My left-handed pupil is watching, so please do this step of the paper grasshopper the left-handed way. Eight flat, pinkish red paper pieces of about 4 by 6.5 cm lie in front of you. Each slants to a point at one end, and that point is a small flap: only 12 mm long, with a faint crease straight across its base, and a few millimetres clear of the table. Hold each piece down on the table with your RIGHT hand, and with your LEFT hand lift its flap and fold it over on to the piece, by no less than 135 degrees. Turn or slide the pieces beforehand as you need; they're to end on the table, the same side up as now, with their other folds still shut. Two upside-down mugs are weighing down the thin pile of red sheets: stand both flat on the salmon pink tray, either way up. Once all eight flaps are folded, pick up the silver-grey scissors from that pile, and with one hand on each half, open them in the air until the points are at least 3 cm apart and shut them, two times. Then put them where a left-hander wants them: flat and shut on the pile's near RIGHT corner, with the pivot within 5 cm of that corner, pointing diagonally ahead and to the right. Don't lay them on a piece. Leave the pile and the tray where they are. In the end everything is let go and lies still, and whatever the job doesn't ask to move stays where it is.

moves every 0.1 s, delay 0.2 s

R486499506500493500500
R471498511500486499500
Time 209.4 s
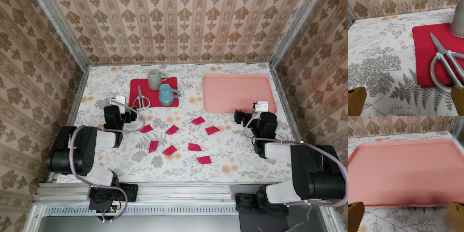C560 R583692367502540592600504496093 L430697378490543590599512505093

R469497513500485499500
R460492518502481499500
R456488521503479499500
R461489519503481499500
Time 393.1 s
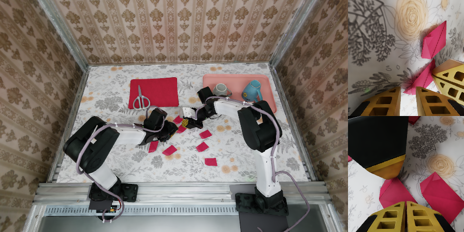C560 R504711356426565486482500598000 L497712350555575537561434543014

R501508498 L504491499
R501506498 L505491500
R501505498 L506490500
R501505498 L505491501
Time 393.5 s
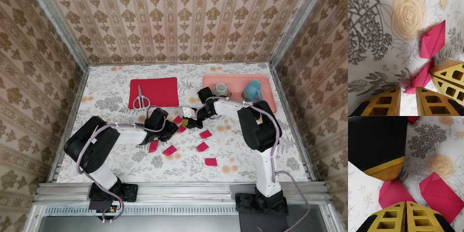C560 R504711356425565487482499598000 L497712350555575537562434543014

R501505498 L504491501
R501505498 L504491501
R501505498 L503491502
R501505498 L503491502
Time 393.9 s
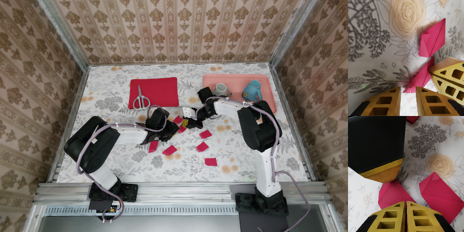C560 R504711356425565487482499598000 L498712350554576536562435544014

R501505498 L503491502
R501504499 L503491502
R501504499 L503492502
R501504499 L503492502
R501504499 L503493502
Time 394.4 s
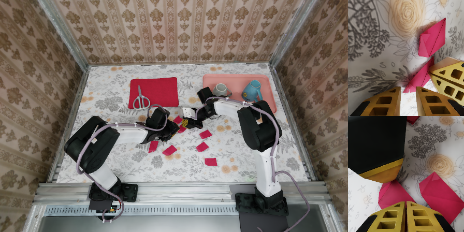C560 R504711356425565486482499598000 L498712350553577535563436545014

R501503499 L502494502
R502504499 L501496501
R502504499
R502503499
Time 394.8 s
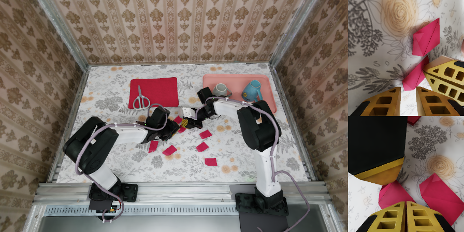C560 R504711356425564486481500598000 L499710350554576536562435544014

R502503500
R502503500 L499502500
R502503500
R502502500 L499502500
R502502499 L499502500
R502502499 L499502499
R502502499 L499502499
R502502499 L499502499
R502502499 L499502499
R502502499 L499503499
R502502499 L499502499
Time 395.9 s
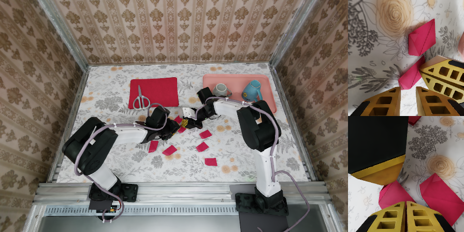C560 R504712356425564486481500598000 L499709351555575537562434543014

R502502499 L499502499
R502502499 L499503499
R502502499 L499503499
R502504499 L501502500
R502506499 L503502501
R502504499 L505502503
R502503499 L507503504
R502503499 L507503504
R502503499 L507502503
R502503499 L506502503
R502503499 L505502503
R502503499 L505502502
R502503499 L505502503
R502503499 L505501502
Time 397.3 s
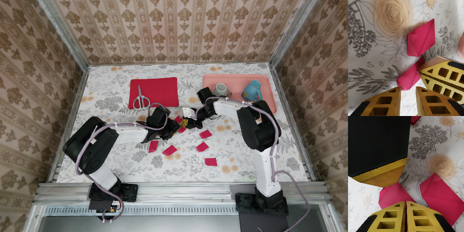C560 R504712356425564486481500598000 L499709351555575537562434543014

R502503499 L503501501
R502503499
R501503499
R502503499
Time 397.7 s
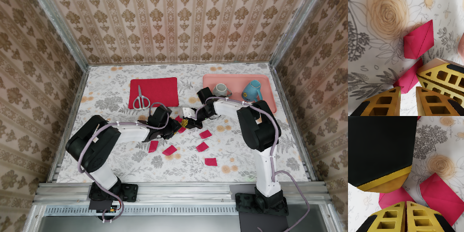C560 R504712356425564486481500598000 L501710352554576537562434543014

R502503499
R502503499
R502504499 L501501501
R502505499 L503501502
R502504499 L503504502
R502503499 L503505502
R502503499 L502506502
R501502499 L501507502
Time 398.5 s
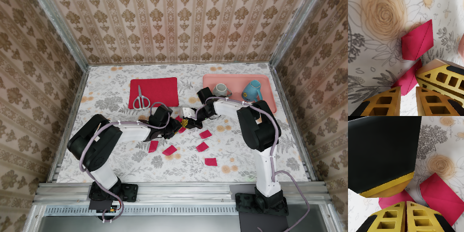C560 R504712356425564486481500598000 L501710352554576536562435543014

R501502499 L502506503
R501501499 L502506503
R500500498 L501506502
R499500497 L500506501
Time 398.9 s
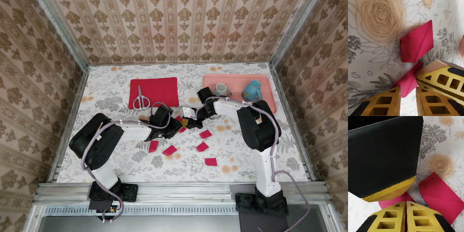C560 R504712356425565486482500598000 L502711353555575537562434543014

R499499497 L499506501
R499498497 L499507500
R498494497 L499506500
R498489496 L498506499
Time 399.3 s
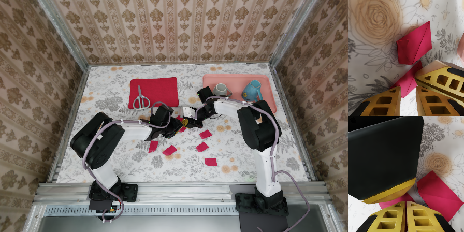C560 R504712357425565487482499598000 L503711354555575537562434543014

R499483497 L498505499
R500478498 L497505498
R501475499 L497504498
R501472501500498503500 L496504497
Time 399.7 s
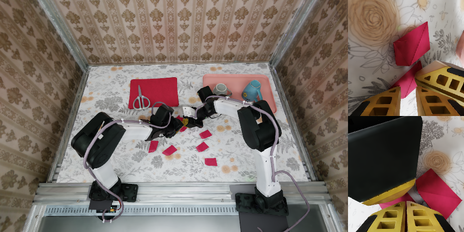C560 R505712357427567487483500598000 L503711354555574538561433542014

R499473502501498505500 L496496498
R497473503503498506500 L496490499
R494473504504498508500 L495489498
R493473505505498508500 L491489495
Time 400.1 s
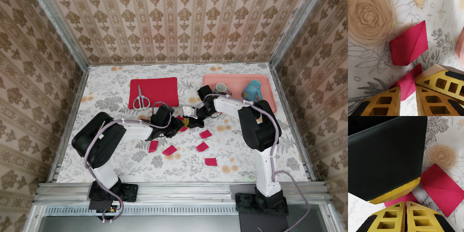C560 R507711356431570484483506598000 L504710355556574537561433542014

R493472506505498509500 L488488492
R493472506505498509500 L486486491
R493473506505498508500 L485485491
R492473506506498508500 L484488490
